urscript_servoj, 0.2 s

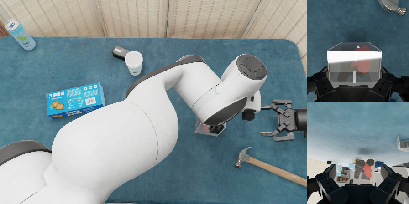R joints -44 39 8 -105 45 100 -17, 508 -405 83, 9 87 -48, -100 7 -7, 85. L joints -25 37 -21 -92 16 125 -1, 501 -220 122, -1 1 -100, -99 12 1, 76. Camera 245 -27 865, 38 2 -93, 4 -100 0
servoj([-0.7634, 0.6777, 0.1318, -1.8412, 0.7930, 1.7393, -0.2934]) # right
rq_move(0) # right
servoj([-0.4443, 0.6522, -0.3707, -1.6070, 0.2752, 2.1870, -0.0115]) # left
rq_move(27) # left

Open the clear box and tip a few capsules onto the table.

servoj([-0.7391, 0.6053, 0.1622, -1.9777, 0.8495, 1.8366, -0.3215]) # right
servoj([-0.4252, 0.5897, -0.3466, -1.7174, 0.2440, 2.2613, -0.1304]) # left
rq_move(147) # left
